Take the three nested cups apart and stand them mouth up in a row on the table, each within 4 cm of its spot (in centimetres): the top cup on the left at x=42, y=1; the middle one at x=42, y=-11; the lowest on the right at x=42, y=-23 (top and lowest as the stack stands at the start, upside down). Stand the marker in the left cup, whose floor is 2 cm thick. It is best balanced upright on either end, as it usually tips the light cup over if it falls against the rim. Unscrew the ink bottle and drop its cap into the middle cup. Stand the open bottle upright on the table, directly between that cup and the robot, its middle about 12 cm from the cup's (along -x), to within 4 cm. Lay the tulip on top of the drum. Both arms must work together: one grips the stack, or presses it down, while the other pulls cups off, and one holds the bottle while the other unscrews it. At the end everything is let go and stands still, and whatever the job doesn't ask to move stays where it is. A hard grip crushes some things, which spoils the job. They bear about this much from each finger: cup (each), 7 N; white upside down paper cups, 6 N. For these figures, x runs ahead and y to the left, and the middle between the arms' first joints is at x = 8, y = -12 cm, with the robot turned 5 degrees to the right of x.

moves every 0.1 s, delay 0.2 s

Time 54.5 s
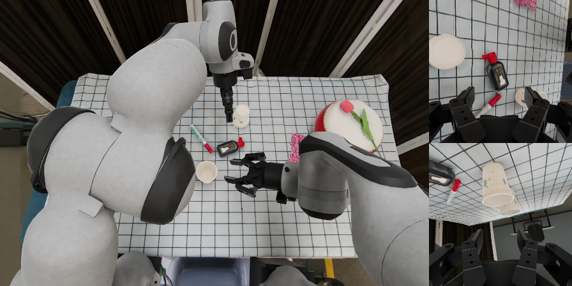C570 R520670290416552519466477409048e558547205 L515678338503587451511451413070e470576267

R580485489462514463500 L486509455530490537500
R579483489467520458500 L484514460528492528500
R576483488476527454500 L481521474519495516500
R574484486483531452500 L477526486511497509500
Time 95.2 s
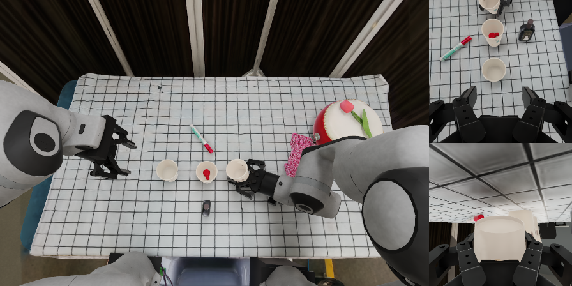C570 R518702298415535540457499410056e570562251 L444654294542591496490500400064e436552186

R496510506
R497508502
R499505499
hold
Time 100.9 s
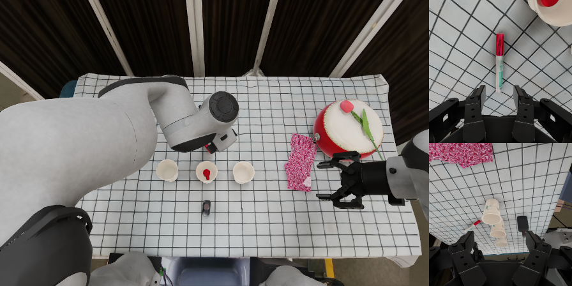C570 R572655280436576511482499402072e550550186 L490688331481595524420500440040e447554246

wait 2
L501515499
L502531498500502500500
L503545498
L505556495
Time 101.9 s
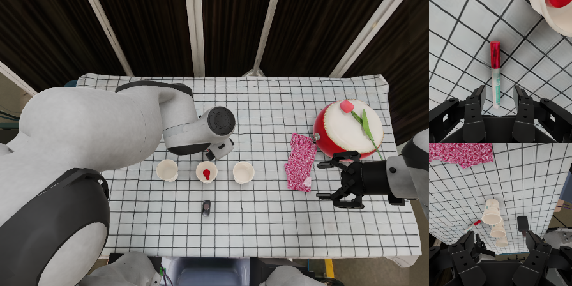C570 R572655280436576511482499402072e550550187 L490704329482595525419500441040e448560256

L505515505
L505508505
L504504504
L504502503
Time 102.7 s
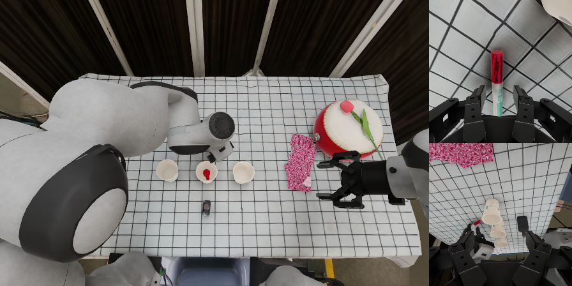C570 R572655280436576511482500402072e550550187 L491710330482595524419500441040e450564262

L501502501
hold
hold
hold
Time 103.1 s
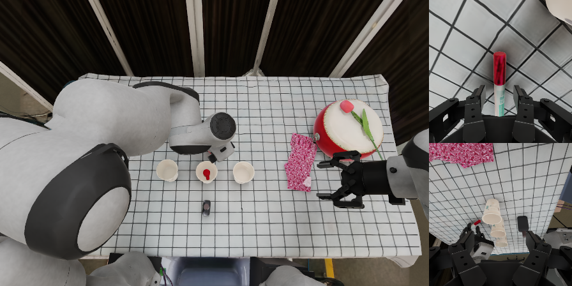C570 R572654280437577511482500402072e550550187 L491711331482595525419500441040e450564263

hold
hold
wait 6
L500499499500501500460
L500499499500501500460
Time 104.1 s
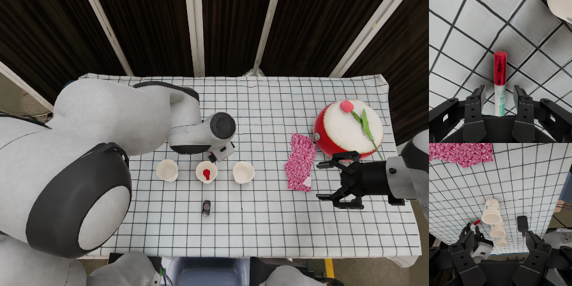C570 R572654280437577511482500402072e550550186 L491711331482595525419500441040e450564263

L500500499500501501463
L499500499500501501478
L499500499500501501486
L499500499500500500486
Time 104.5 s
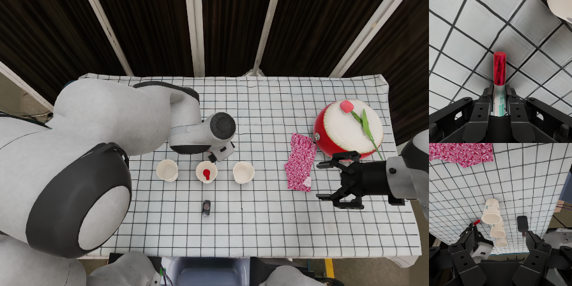C570 R572654280437577511482500402072e550550186 L491711331482595525419500441014e450564263

L499500499500500500486
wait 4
L499472499
L499444499
L499418498
L494400497500500502490
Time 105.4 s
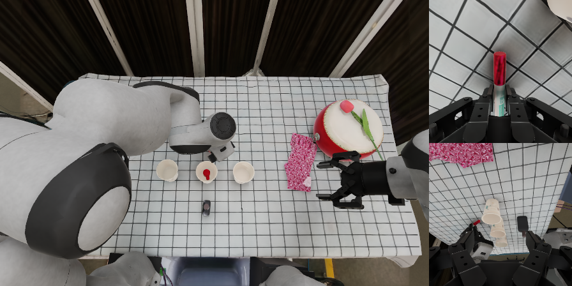C570 R572654280437577511482500402072e550550186 L492709331482595525419500441014e450563261

L487403491496496503490
L482415484492493503490
L477441476484487501490
L476462472478482499490
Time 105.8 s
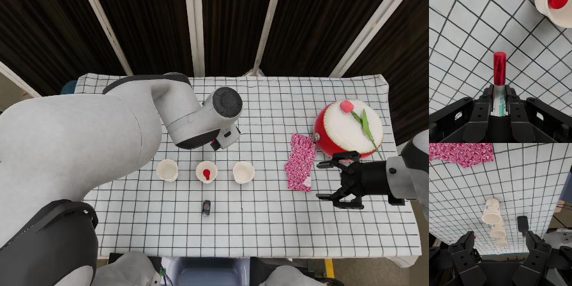C570 R572654280437577511482500402072e550550186 L493685332482596523421499439014e448554246

L475480470472479495490
L478489472468477490490
L480492474467476484490
L481492476468476479490
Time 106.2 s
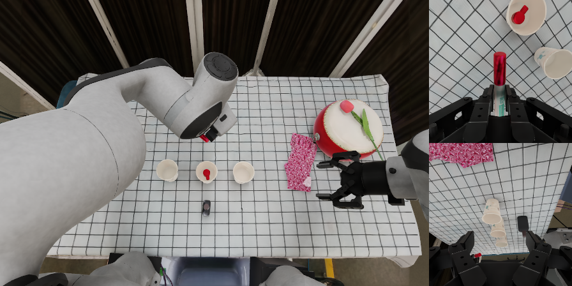C570 R571654280437577512482500402072e550550186 L484671323481598495436484425014e446550234

L483493477471476474490
L485493477473477470490
L486492477477477465490
L487491476481477462490
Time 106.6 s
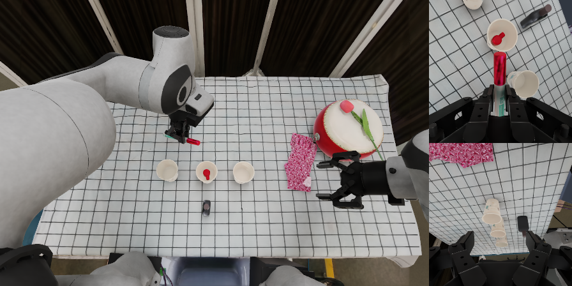C570 R571654280437577512482500402072e550550186 L477669315502595468451473417014e443550236

L486491476487476459490
L486490474492475458490
L485488473499474457490
L485484473504472457490
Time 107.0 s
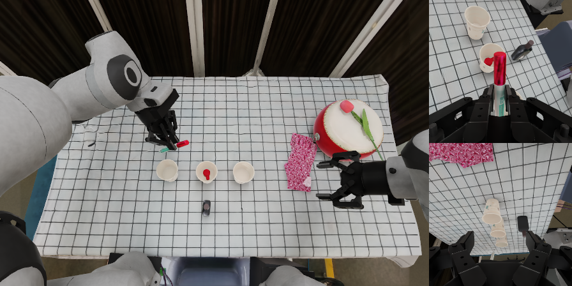C570 R572654280437576512482500402072e550550186 L470667308549576457465472411014e437550236

L485482473511471458490
L485480474516469459490
L489491480516474468490
L494501486514479476490
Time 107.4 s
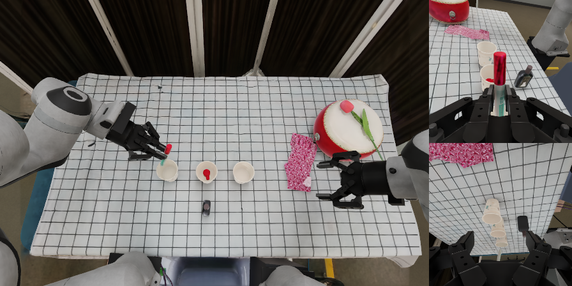C570 R572654280437576512482500402072e550550186 L463665301585548479483487402014e432550234

L501506495510488486490
L505506502508493491490
L506503508506497494490
L504501510505498496490
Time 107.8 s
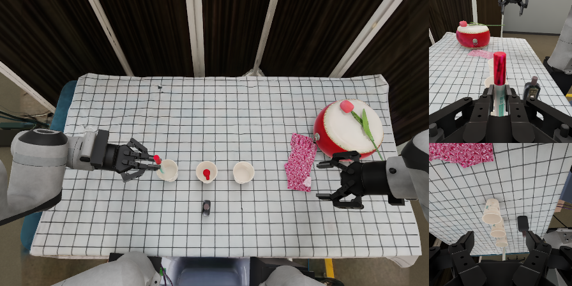C570 R572654280437576512482500402072e550550186 L460667295594535496497496400014e429549231

L503500510504498496490
L503499511504498496490
L503499511504498496490
L503499511504498496490
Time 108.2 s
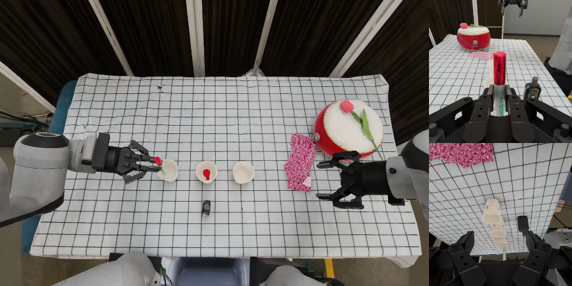C570 R572654280437576512482500402072e550550186 L460668295594534497498497400014e429550232

L503499509503498497490
L502499506
L501499504
L501498502
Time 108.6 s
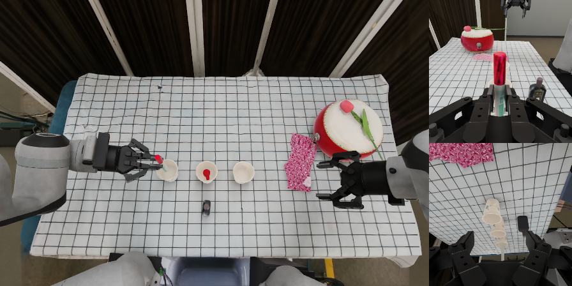C570 R572654280437576512482500402072e550550186 L461668297595532500500500400014e428550233

L500498501
L500498500
L499498499
hold
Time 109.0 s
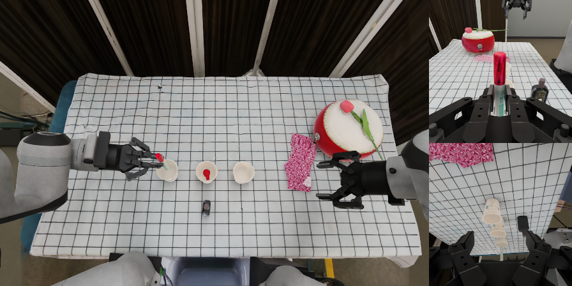C570 R572654280437576512482500402072e550550186 L461668298595531500500501400014e428550235

hold
hold
hold
hold
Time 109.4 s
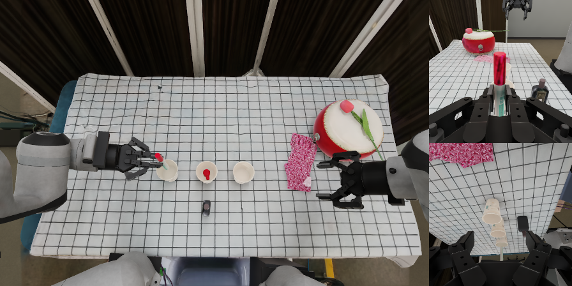C570 R572654280437576512482500402072e550550186 L461668298595530501500501400014e427550235

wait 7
L500513498
L500526498
L500538499
L500549500
L501550502
L501547504
L500539507
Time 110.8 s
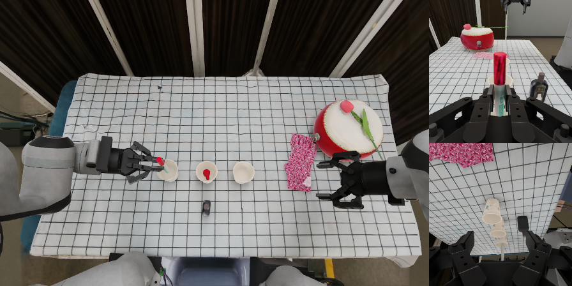C570 R572654280437576512482500402072e550550186 L461674296595531500500501400014e426552239

L499532509
L499524509
L499520509
L499515508
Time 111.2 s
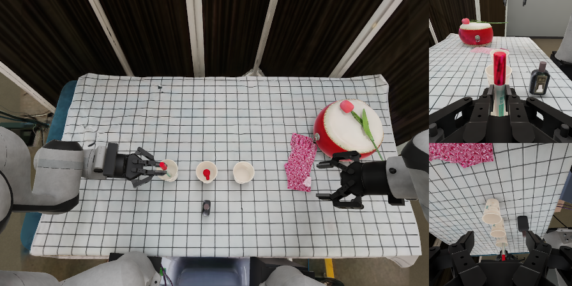C570 R572654280437576512482500402072e550550186 L461684295595530500500500400014e422556248

L499513507
L500512507
L500512507
L500512506
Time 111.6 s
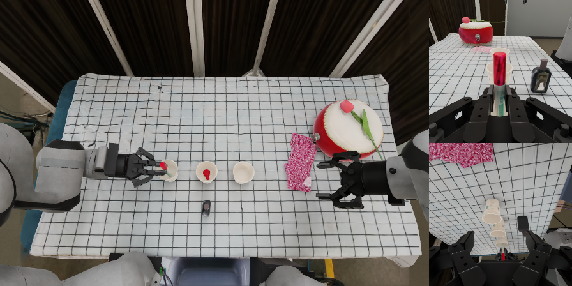C570 R572654280437576512482500402072e550550186 L461685296596530500500500400014e421557250

L500512506
L500510505
L501508504
L501505502
L500502501
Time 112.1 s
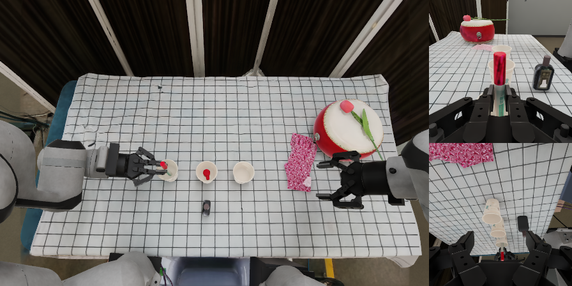C570 R572654280437576512482500402072e550550186 L461687297595531501501501400014e421558252

L500502500
L500502500
L499502500
L499502499500500501531
L499502499500500501531
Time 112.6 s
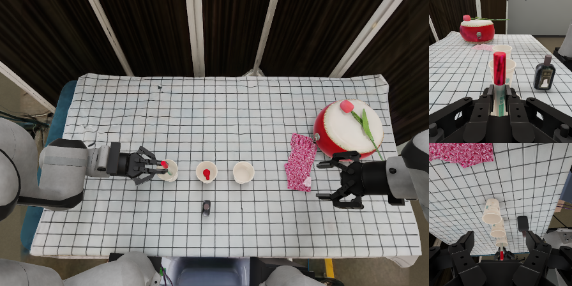C570 R572654280437576512482500402072e550550186 L461687298595530500500501400014e421558253

L499502499500500501531
L500499499500500500520
L500496500500500499508
L499495501
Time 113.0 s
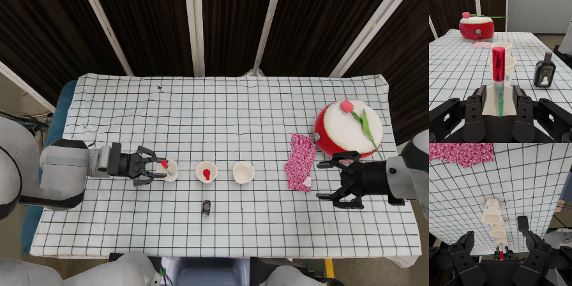C570 R572654280437576512482500402072e550550186 L461689297595532500500501400045e421559253

L499495501
L500495500
L501495500
L501495499
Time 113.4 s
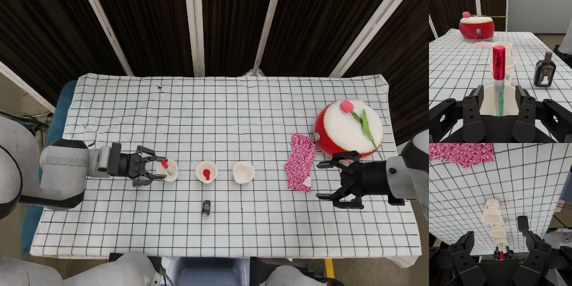C570 R572654280437576512482500402072e550550186 L461689298595532500500501400045e421559254

L501496499
L500497499
L500497500
L500498500
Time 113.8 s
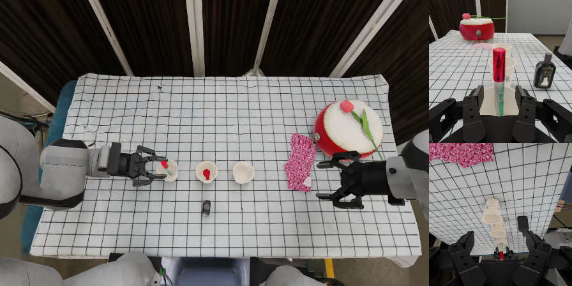C570 R572654280437576512482500402072e550550186 L461688298595531500500501400045e421559253

L491494500
L482490499
L473486499
L468483497
L465478497
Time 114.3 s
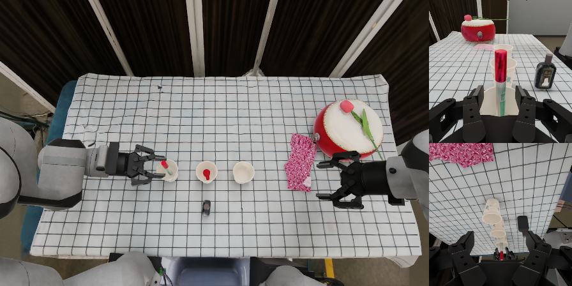C570 R572654280437576512482500402072e550550186 L459687298595530501501502400045e420558252

L464473496
L463462496
L463452496497501501500
L464448496497501502500
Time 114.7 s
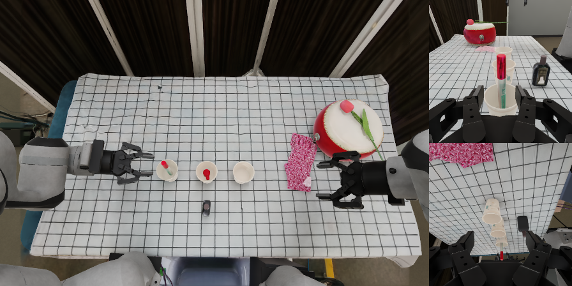C570 R572654280437576512482500402072e550550186 L449680298596530502501503400045e419556247

L465448496497501502500
L471457495497501502500
L477466494497501502500
L485480493497501502500
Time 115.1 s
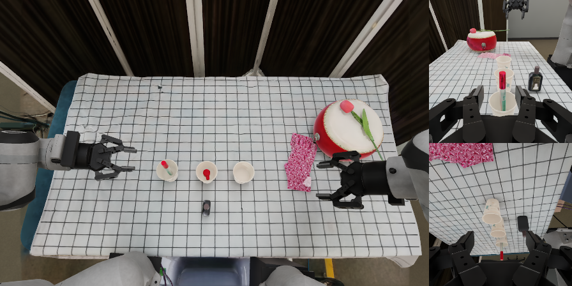C570 R572654280437576512482500402072e550550186 L439664299596529502501504400045e421553239

L490490493497501502500
L494498493496501502500
L496501493496501502500
L496501493496501502500
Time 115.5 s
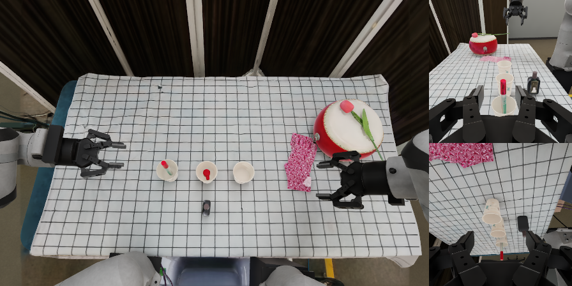C570 R572654280437576512482500402072e550550186 L436659299596530502501504400045e422551234

L496501493496501502500
L496501493496501502500
L496501495497501501500
L497500497
hold
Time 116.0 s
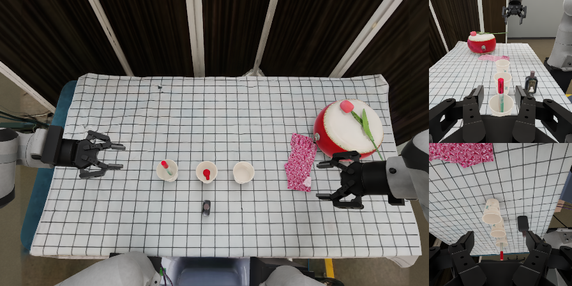C570 R572654280437576512482500402072e550550186 L435659298595531501500502400045e422551234

hold
hold
hold
hold
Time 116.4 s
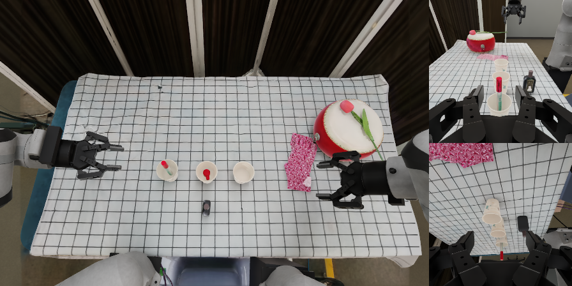C570 R572654280437576512482500402072e550550186 L435659297595531500500501400045e422551234

hold
hold
hold
hold
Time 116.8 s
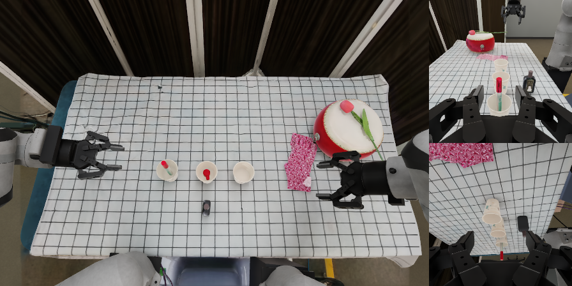C570 R572654280437576512482500402072e550550186 L435659297595531500499501400045e422551234

hold
hold
hold
hold
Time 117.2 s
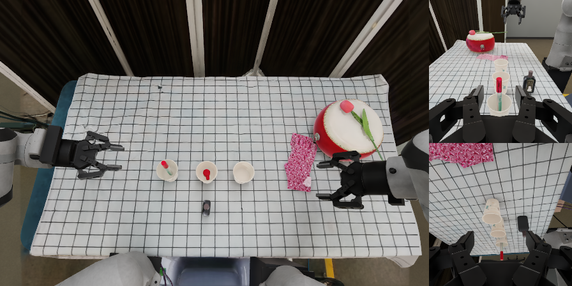C570 R572654280437576512482500402072e550550186 L435659297595531500500501400045e422551234

hold
hold
hold
hold
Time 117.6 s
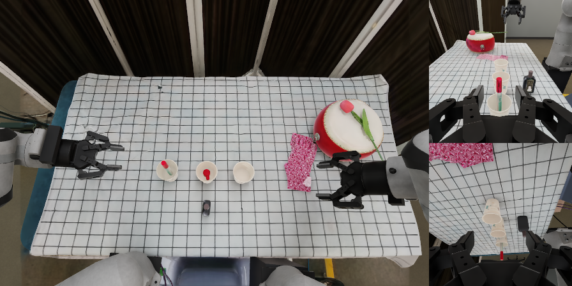C570 R572654280437576512482500402072e550550186 L435659297595531500500501400045e422551234

done
